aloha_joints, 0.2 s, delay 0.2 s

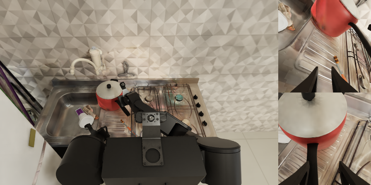R joints -42 -3 55 -78 -27 -27 61, 523 131 285, 59 38 -71, 51 -86 -3, 49. L joints -19 -9 2 117 47 17 -28, 347 243 218, 90 -11 -42, 19 -76 62, 22. Camera -188 34 1092, 69 0 -72, -1 -100 0
[-0.337, -0.163, 0.040, 2.040, 0.825, 0.298, -0.492, 0.22, -0.729, -0.061, 0.967, -1.367, -0.474, -0.471, 1.073, 0.49]

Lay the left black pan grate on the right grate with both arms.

[-0.332, -0.163, 0.030, 2.041, 0.840, 0.291, -0.519, 0.24, -0.687, 0.036, 0.884, -1.411, -0.509, -0.508, 1.048, 0.50]
